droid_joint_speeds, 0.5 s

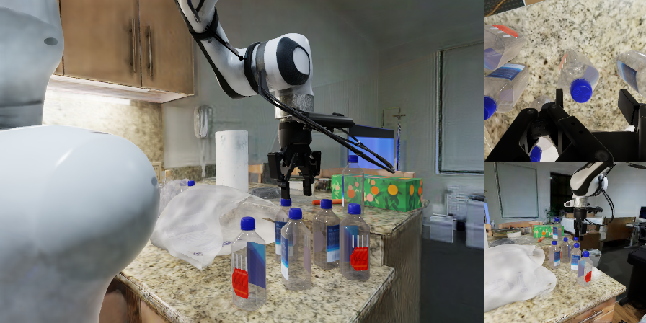R joints 15 -8 -15 -128 -4 121 -66, 498 -13 103, 1 -3 -100, -93 36 -2, 61. Camera -57 -275 209, 80 60 -5, 60 -80 -2

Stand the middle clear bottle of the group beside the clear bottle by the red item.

[0.00, 0.01, -0.01, 0.01, 0.01, 0.01, -0.02, 0.27]
